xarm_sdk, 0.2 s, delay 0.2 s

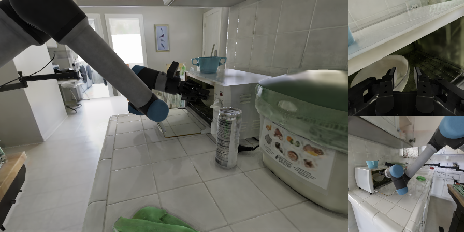R 802 75 130, 78 -56 -29, -63 -72 -29, 31. Camera 411 -460 305, 40 84 -37, 90 -44 -4
arm.set_servo_cartesian([802.2, 75.4, 129.8, -134.9, -65.6, -83.3])
arm.set_gripper_position(313)

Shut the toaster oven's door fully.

arm.set_servo_cartesian([782.2, 97.6, 144.8, -134.8, -65.6, -83.4])
arm.set_gripper_position(314)
